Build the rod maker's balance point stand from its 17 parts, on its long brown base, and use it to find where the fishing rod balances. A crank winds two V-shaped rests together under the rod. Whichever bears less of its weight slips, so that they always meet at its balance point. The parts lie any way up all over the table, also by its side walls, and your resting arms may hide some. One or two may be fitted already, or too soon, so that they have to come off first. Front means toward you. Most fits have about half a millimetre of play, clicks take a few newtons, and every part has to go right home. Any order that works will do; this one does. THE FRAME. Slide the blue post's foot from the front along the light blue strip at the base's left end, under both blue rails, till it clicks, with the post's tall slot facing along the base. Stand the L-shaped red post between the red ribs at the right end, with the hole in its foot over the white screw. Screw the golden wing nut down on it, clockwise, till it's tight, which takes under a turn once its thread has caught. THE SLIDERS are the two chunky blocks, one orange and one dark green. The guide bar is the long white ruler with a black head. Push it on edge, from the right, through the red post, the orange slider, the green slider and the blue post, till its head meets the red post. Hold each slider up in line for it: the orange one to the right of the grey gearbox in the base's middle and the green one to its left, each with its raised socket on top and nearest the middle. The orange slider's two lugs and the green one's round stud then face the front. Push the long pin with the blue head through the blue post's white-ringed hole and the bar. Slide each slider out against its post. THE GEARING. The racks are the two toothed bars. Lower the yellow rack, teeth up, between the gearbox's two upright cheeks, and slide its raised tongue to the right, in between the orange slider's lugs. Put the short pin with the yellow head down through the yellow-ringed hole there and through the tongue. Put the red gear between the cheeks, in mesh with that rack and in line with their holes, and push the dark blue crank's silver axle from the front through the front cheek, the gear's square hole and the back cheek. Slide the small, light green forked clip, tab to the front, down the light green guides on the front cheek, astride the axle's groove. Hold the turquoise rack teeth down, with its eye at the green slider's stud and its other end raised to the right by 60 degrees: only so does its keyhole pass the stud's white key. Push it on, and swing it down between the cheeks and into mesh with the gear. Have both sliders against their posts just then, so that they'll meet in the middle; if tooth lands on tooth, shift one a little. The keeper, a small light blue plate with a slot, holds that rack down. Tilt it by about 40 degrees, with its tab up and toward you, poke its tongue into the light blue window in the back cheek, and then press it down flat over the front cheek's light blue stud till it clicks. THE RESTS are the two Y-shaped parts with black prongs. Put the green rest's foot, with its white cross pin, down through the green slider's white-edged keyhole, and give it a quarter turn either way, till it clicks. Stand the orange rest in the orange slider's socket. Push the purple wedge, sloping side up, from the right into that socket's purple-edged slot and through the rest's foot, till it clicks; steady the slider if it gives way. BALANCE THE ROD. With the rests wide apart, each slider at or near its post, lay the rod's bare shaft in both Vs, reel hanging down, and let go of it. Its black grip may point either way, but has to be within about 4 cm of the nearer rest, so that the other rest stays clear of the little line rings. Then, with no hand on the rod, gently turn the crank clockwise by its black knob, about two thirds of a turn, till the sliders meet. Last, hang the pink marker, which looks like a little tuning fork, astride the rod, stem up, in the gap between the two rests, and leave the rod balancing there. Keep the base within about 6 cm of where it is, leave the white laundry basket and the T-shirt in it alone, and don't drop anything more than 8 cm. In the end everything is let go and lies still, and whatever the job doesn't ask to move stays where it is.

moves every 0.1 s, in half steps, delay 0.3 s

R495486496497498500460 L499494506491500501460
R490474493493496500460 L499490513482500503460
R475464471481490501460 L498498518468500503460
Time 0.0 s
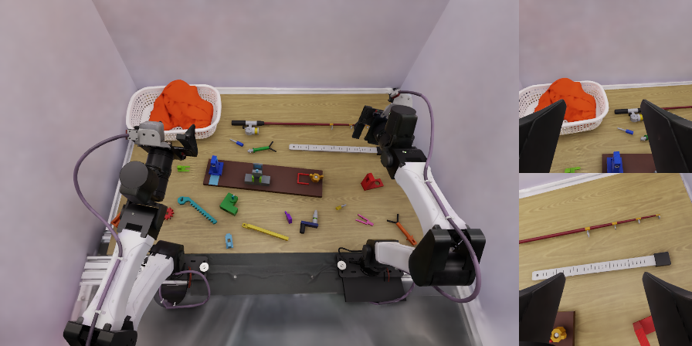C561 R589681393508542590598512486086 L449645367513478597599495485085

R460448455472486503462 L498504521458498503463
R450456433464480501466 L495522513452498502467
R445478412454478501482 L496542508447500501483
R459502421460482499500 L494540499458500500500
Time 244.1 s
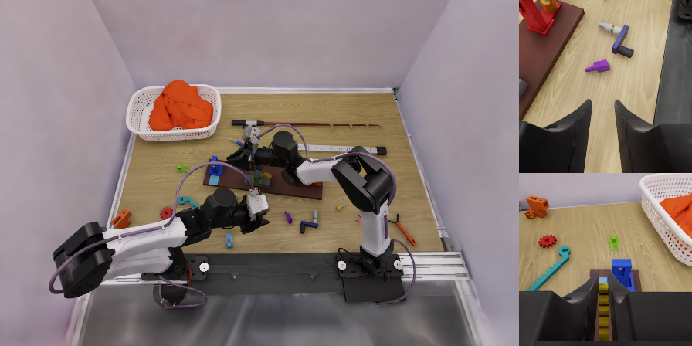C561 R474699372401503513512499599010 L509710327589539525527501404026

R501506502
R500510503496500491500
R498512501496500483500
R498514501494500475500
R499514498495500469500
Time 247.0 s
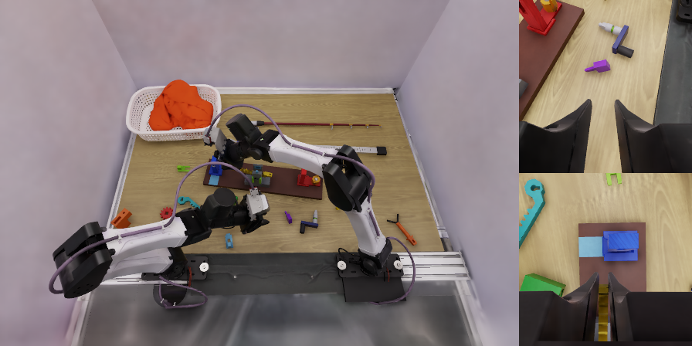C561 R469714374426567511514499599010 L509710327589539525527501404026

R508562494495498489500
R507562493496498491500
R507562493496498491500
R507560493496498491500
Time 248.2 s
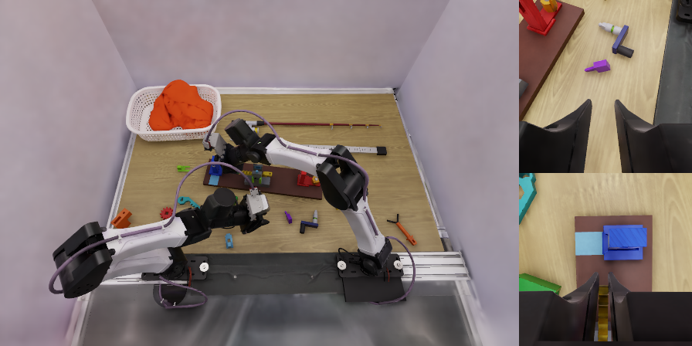C561 R469723374430570511514499599010 L509710327589539525527501404026

R494488499
R496488498
R496488498
R496490498
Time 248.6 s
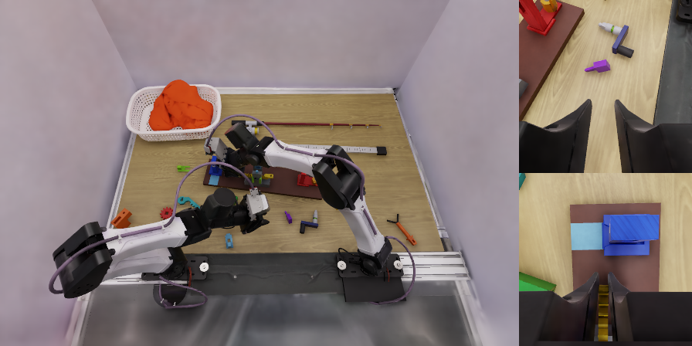C561 R470726374431572510514499599010 L509710327589539525527501404026

R498490497
R498490497
R498490497
R499490498
R499492498
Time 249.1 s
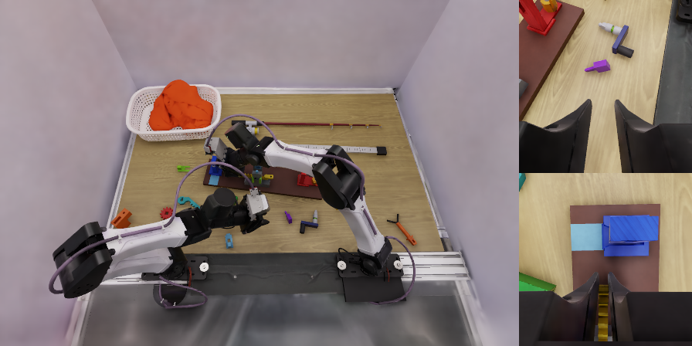C561 R470726374431572510514499599010 L509710327589539525527501404026

R500492500
R500492500
R500492500
R500494500
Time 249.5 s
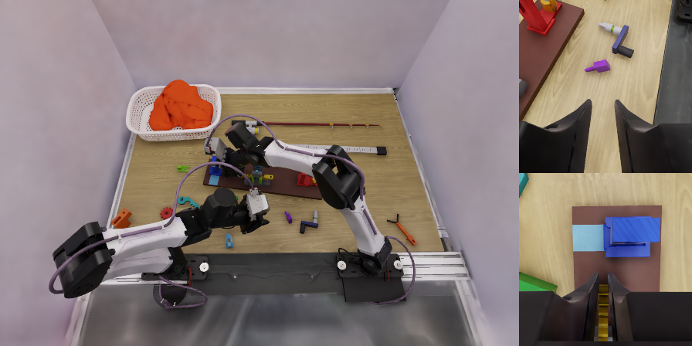C561 R470726374430571509513500599010 L509710327589539525527501404026

R500494500
R501494502
R501494502
R501494502
R500494500
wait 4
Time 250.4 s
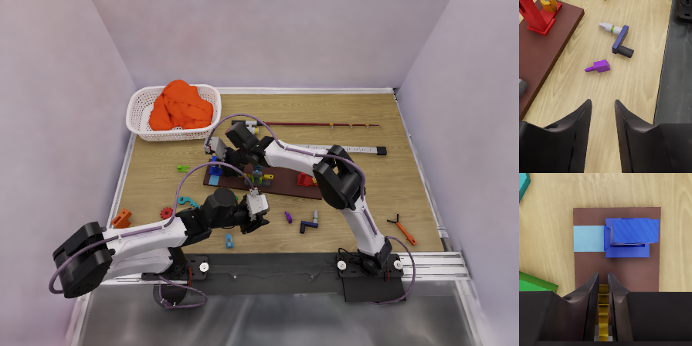C561 R470725374430571509513500599010 L509710327589539525527501404026

hold
R500506500499500498518
R503510500499500496518
R503510500499500496514 L501484502
R502510499 L502470503
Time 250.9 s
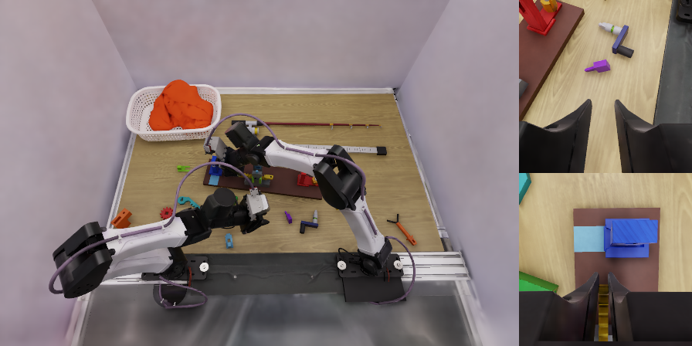C561 R470725374430571510513499599014 L509710327589539525527501404026

R502510499 L499440506500498503500
R503508500 L499410508500496503500
R503510500 L496414508
R507500500 L476424505497492510500
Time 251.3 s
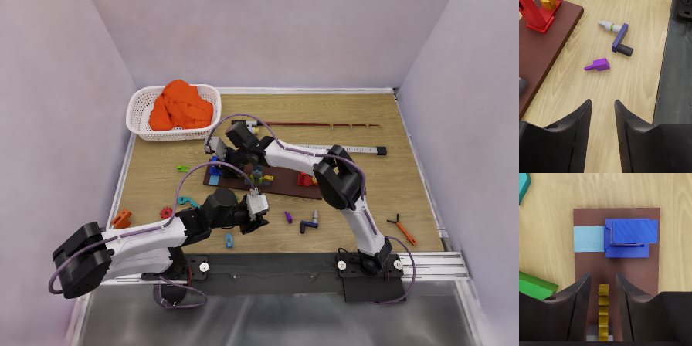C561 R470725374430571510513499599027 L509709327588540525527500404026

R511490502 L458446503493488517500
R514480502 L446444504492484523500
R518464504 L432440514492476523500
R520448508501502502500 L420450522490470524500
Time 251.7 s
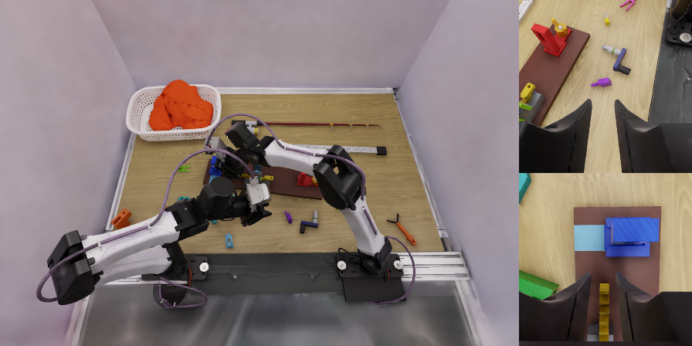C561 R470725373431572509513500599027 L509693328589538526527501404026

R520440510 L415468526487468526500
R533432523497512500500 L410484532486464529500
R548432537490520497500 L409492538485462528500
R552440539488524496500 L420498535487466524500
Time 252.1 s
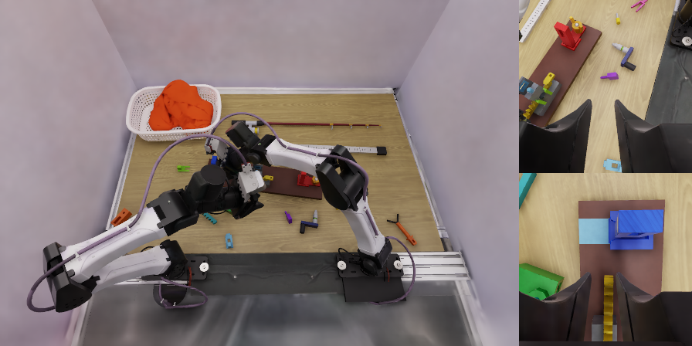C561 R472721372431572508513501599027 L501681331583544535537502407026

R560450543484530494500 L419504541487466524500
R566458541480536492500 L418506544487464524500
R559468534480534492500 L427504542488468521500
R563474536479536491500 L425504543490468520500
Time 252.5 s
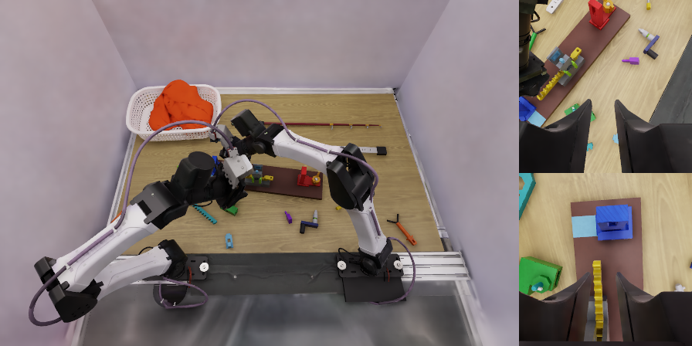C561 R478712377432573512521503598027 L490678337572553545553501415026

R566476537477540492500 L421508544490470520500
R562478535480538492500 L421508541490472517500
R563482536480540492500 L417506539490472517500
R563484534480540492500 L418508534489476515500
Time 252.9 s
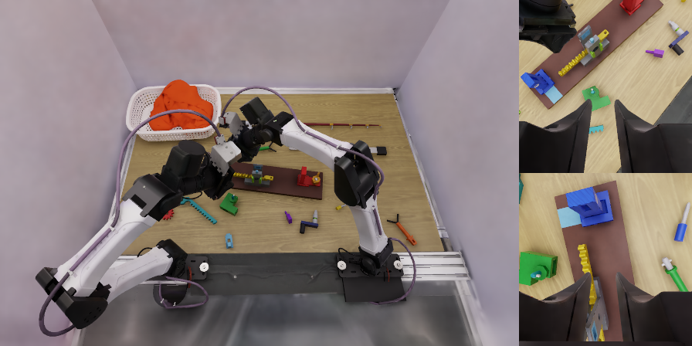C561 R485708382436576515535512593027 L479678344559560554567501426026

R560482533480540492500 L419502531489476513500
R560484533481540494500 L416506528488478511500
R562488532480540492500 L416508520486480508500
R564496531480540492500 L414508517486480508500
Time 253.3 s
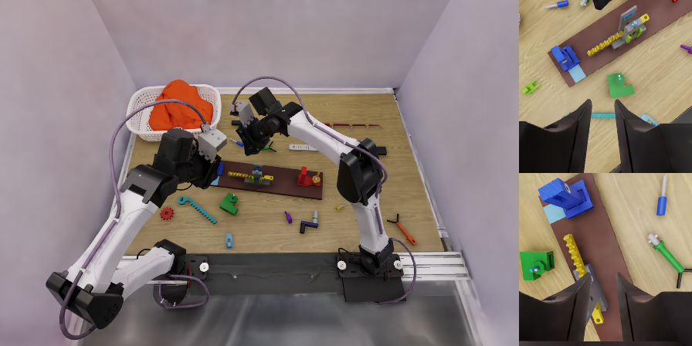C561 R493705387441578518551519584027 L466680352543567560580503440026

R548498522484530492500 L444504508489490505500
R552502524483534493500 L445506502490492503500
R557504525480538492500 L440508499488490501500
R557508525480538492500 L437508498490488500500
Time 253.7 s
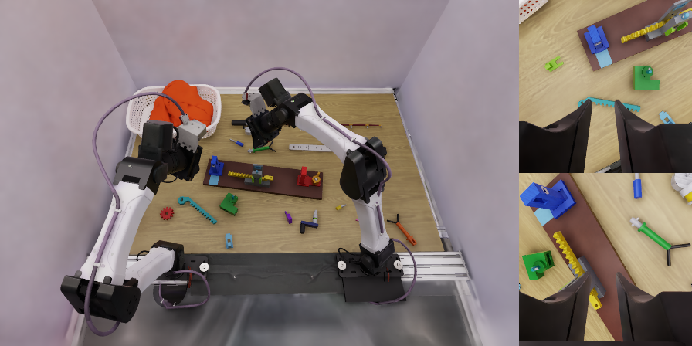C561 R500701391445580522564524573027 L452682357530572562589503454026

R570508533477544492500 L446510497491490501500
R576510534474550491500 L467514494493498500500
R583514534471554491500 L483510493
R588522533469558490500 L493510493494504499500
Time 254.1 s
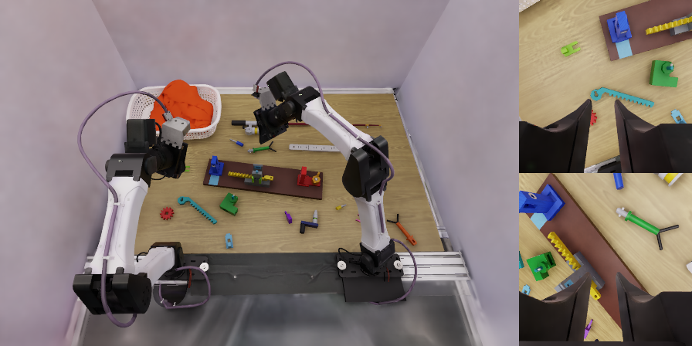C561 R506699394448582524574528561027 L442684358524575562593502462026

R590530529467560489500 L501508492495506496500
R589534528466560490500 L504508492495506496500
R587536526466560490500 L504508492493504497500
R586534525467560492500 L503508490493504497500
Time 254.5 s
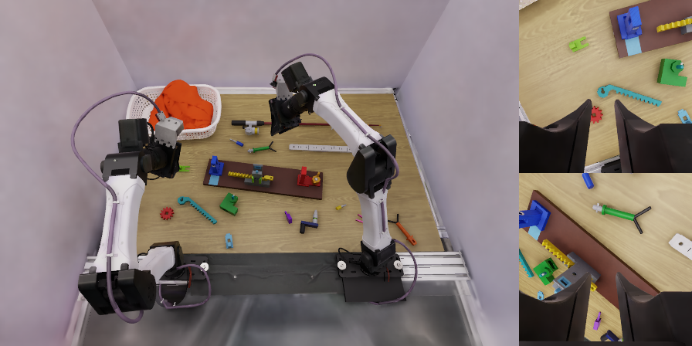C561 R517695399455585528586533538027 L439684358523575562593502463026

R588536521469560490500 L503508490494502499500
R590536519469560490500 L503504493
R589536518469562490500
R589536518470562492500
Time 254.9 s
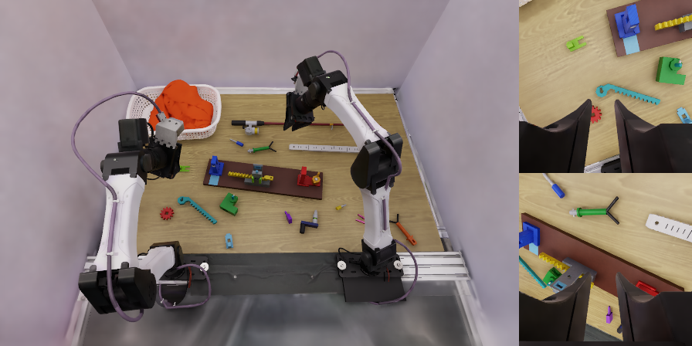C561 R527695403462588528592535514027 L439685357524576561592501462026

R589540515470562492500
R591542514470562492500
R590542512470562492500
R590544512470562492500
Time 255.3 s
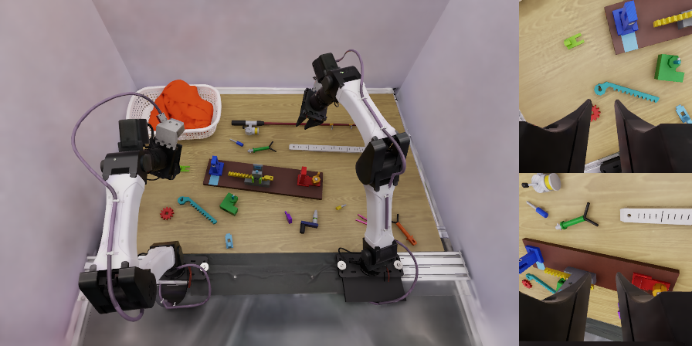C561 R540696406471592528592535481027 L440685357524577559592500462026

R590544509470562492500
R591546507470562492500
R591548504470562492500
R592548501471564491500
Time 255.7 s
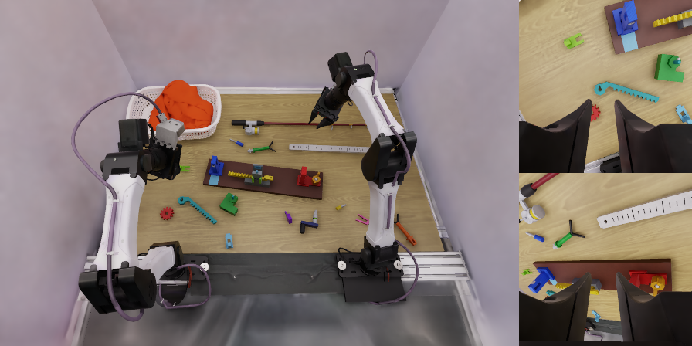C561 R552697409479594526583532454027 L440685357524577559592500462026

R592550498471564491500
R593554495471564491500
R592560491470562492500
R594568487467562492500
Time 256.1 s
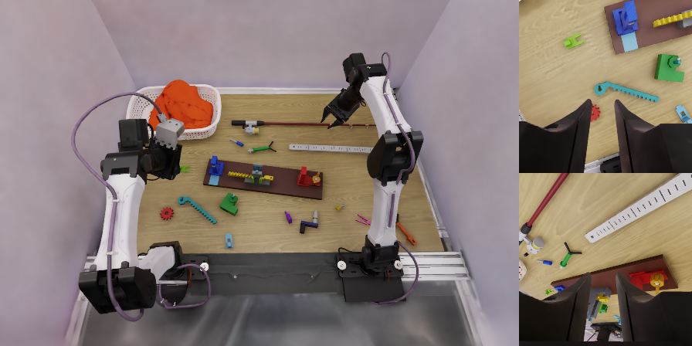C561 R563699411486596523566527430027 L440685357524577559592500462026

R592576481467562492500
R591582479467564492500
R587588475467564492500
R585584478470562492500
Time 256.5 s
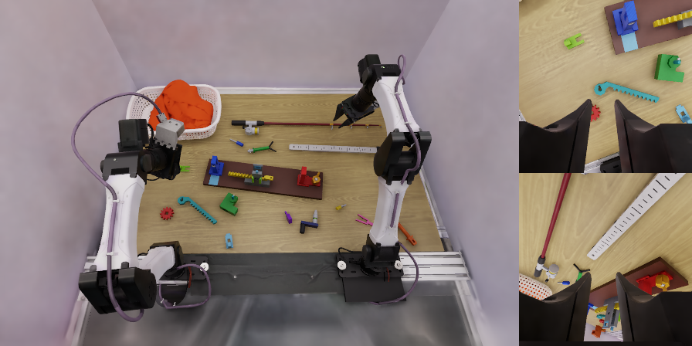C561 R575701412491598520544522413027 L440685357524576560592500462026

R566568485477546492500
R557570487480540492500
R546574485481534491500
R542580483481532491500
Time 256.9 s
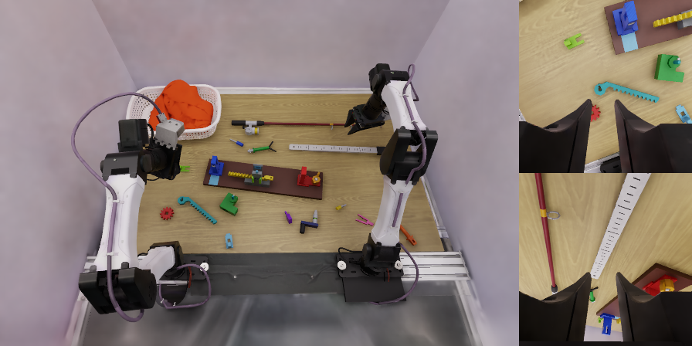C561 R585708409496599511519511402027 L440685357524576560592500462026

R540572484481530491500
R539556489486524490500
R533552488489520491500
R526556484487514492500
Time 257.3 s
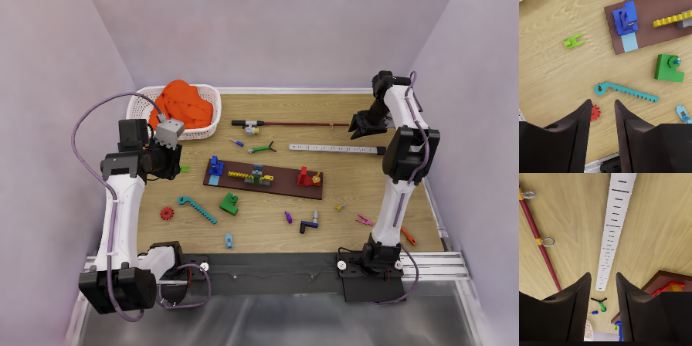C561 R588714408497600507508507401027 L440685357524576560592500462026

R522558482485512493500
R520548486487510492500
R520548486489510491500
R517550483487508492500
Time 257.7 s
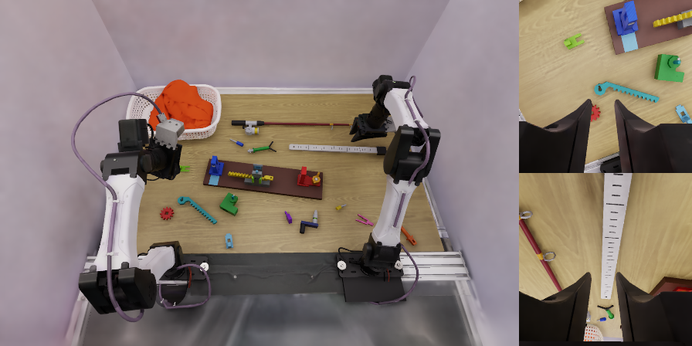C561 R590718408498600506501506400027 L440685357524576560592500462026

R518548480487508492500
R518538484488506494500
R518534484488506494500
R517530483488504494500
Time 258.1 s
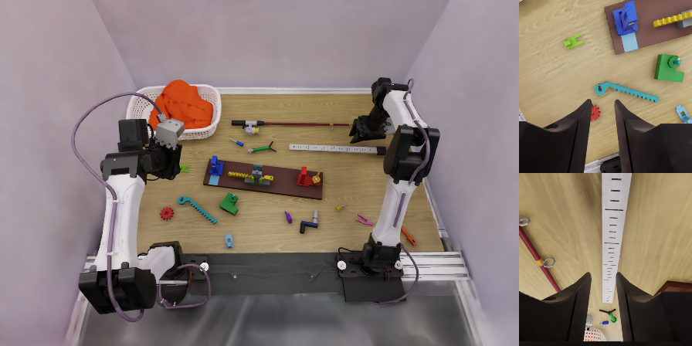C561 R590720408499600506499506400027 L440685357524576560592500462026

R517530483487504492500
R517530483487504492500
R514530482488504494500
R510528483489504495500
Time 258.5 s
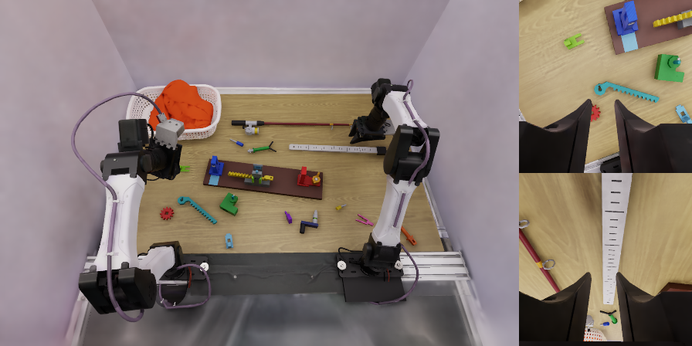C561 R590721408499600506498506400027 L440685357524576560592500462026

R507520485490502497500
R507510493
R503500498
R502496499
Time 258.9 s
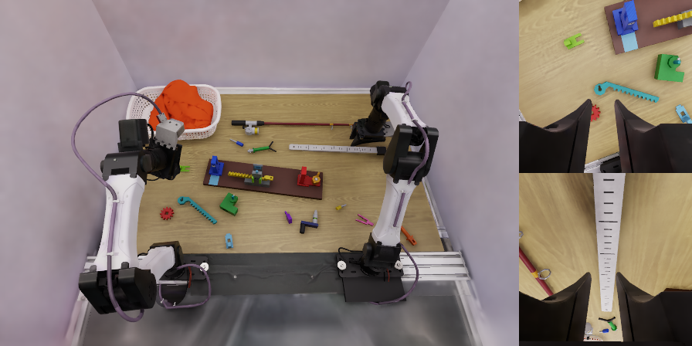C561 R591724407502600503497503400027 L440685357524576560592500462026

R498492501
R497492502
R500492503
R498492504
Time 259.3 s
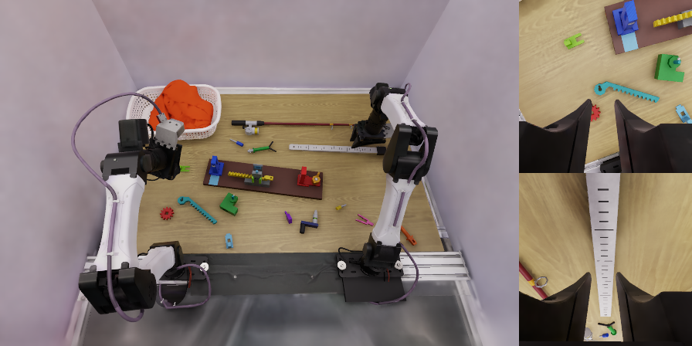C561 R592725406503600500497501400027 L440685357524576560592500462026

R498492504
R499494506
R498496504
R498496504
R498496501
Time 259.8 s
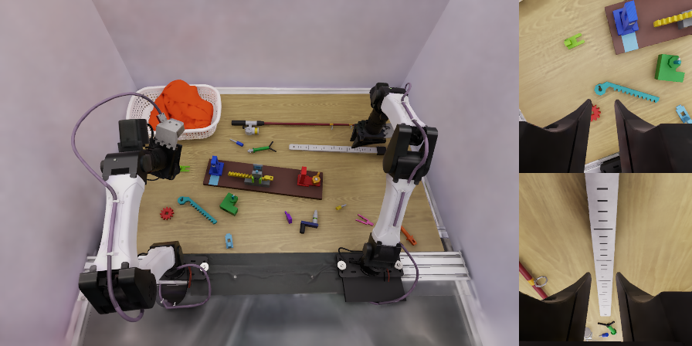C561 R592725406503600500497501400027 L440685357524576560592501462026

hold
hold
R493514500501500502514
R487526499501502502514
R486528498498502501511
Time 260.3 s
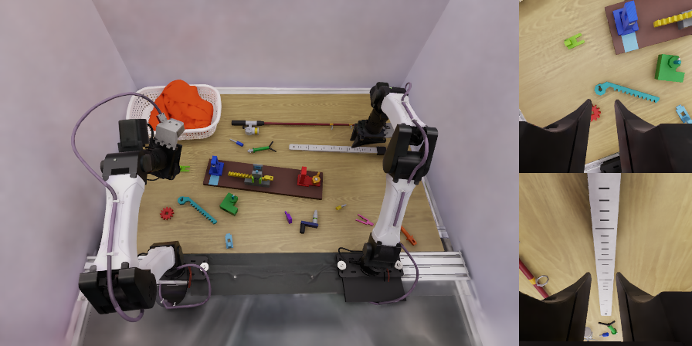C561 R592725407503600501497501400027 L440685357524576560592501462026

R486534498
R484532502
R481538501
R479542498
